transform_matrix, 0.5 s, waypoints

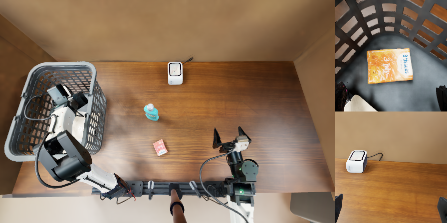R 248 -239 183, 99 10 -5, 10 -99 0, 104. L 417 527 109, 48 39 -78, 63 -78 0, 99. Camera 68 27 885, 36 1 -93, 0 -100 0
right matrix: 0.051 0.102 0.993 0.248 0.006 -0.995 0.102 -0.239 0.999 0.001 -0.051 0.183; gripper: 0.104
left matrix: 0.608 0.630 0.484 0.417 0.491 -0.777 0.394 0.527 0.624 -0.002 -0.781 0.109; gripper: 0.099

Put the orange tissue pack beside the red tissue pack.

right matrix: 0.050 0.102 0.994 0.248 0.006 -0.995 0.102 -0.239 0.999 0.001 -0.050 0.183
left matrix: 0.636 0.586 0.502 0.442 0.460 -0.810 0.363 0.553 0.620 0.000 -0.785 0.041
